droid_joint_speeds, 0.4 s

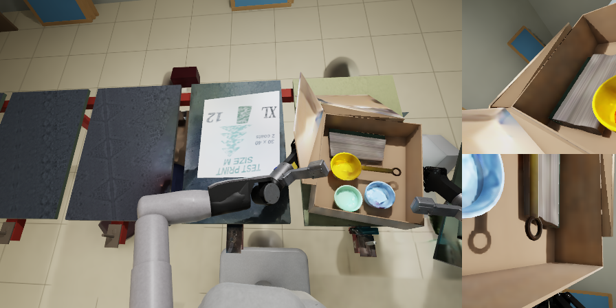R joints 64 100 -95 -87 6 -30 5, 442 -504 74, 81 29 -51, 56 -10 83, 0. L joints -69 16 98 -91 -49 24 31, 528 -161 91, 75 -58 -32, -64 -49 -59, 69. Camera 158 -4 933, 37 12 -92, 3 -99 -12

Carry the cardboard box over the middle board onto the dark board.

[0.11, 0.15, 0.21, -0.13, 0.15, 0.01, 0.35, 1.00, -0.11, 0.06, -0.19, -0.17, -0.07, 0.22, -0.07, 0.00]
